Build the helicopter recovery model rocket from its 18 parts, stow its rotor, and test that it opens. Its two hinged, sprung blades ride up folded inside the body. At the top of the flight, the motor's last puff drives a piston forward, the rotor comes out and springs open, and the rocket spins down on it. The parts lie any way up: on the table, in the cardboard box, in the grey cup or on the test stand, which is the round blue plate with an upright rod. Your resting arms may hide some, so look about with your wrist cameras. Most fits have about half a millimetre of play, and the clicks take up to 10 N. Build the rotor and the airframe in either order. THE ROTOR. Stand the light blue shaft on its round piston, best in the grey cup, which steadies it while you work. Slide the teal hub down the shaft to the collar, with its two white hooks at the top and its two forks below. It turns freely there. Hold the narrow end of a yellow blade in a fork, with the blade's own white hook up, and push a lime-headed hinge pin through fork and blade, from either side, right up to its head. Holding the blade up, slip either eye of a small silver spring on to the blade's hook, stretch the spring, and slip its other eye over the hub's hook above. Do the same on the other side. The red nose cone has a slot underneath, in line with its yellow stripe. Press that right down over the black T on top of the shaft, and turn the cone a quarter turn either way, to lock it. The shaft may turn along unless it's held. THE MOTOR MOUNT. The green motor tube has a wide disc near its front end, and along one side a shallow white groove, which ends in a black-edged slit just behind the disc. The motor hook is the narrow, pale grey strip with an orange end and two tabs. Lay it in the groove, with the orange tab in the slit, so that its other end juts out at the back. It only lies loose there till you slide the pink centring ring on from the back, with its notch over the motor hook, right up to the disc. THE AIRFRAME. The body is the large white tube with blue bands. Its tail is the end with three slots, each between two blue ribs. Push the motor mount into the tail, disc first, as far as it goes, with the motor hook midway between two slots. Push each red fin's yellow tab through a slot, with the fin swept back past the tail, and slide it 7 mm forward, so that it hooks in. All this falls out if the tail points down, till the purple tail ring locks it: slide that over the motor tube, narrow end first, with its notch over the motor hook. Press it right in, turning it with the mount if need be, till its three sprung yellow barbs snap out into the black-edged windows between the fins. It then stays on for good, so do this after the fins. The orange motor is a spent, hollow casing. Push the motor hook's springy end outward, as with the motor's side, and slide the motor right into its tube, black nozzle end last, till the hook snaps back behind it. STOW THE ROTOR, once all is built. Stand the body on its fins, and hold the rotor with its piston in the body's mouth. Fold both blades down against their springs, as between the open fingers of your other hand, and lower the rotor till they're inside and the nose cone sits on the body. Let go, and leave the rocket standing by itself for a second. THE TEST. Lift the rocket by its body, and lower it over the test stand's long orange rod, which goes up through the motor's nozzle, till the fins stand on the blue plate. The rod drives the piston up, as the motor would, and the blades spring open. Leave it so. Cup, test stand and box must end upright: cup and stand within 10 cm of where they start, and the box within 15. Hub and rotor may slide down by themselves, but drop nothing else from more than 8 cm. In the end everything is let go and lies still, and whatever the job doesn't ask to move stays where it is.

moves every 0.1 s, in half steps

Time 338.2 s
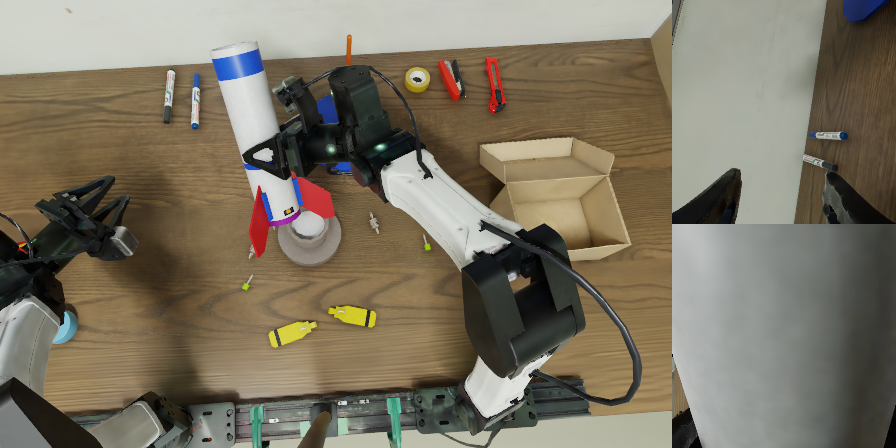C570 R466649340408535517535555576069 L411653323548522585517592466036

R467516560536504500490 L423492478492472502500
R465518560538502502490 L423494472488472499500
R465520558534504502490 L429494470490474499500
R471526555534502504490 L430492466490472501500
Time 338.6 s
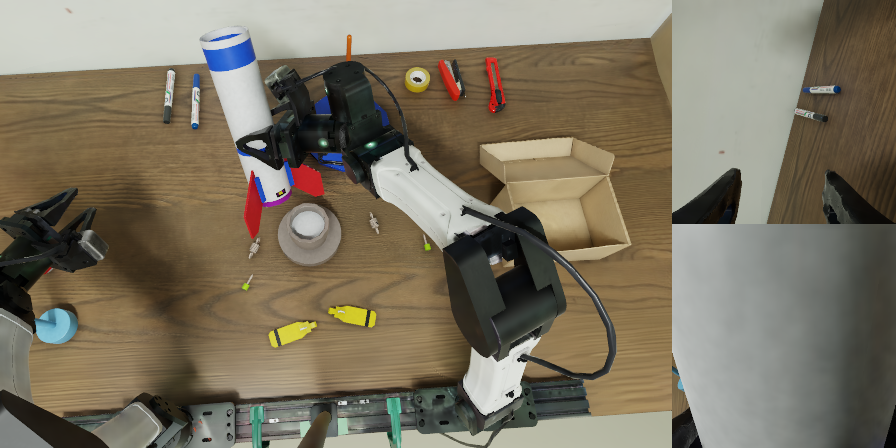C570 R462649347406528522532542585069 L398653318535529589527588461036

R473528555536500508490 L430494458488472499500
R477530551534498508490 L436492461490474499500
R480538545532498506490 L438490457490474499500
R480540543534498508490 L441492449488472497500
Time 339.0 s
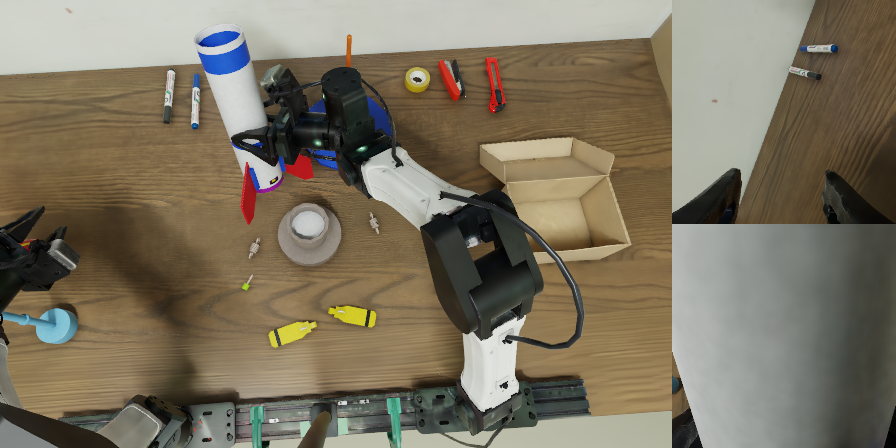C570 R459651352404517523527527592069 L388653309522535591538583459036

R482534541532500508490 L446492451490474499500
R484540537532502508490 L449490447490474499500
R484542537534502508490 L451492439488474495500
R486542535532504506490 L457492444490476495500
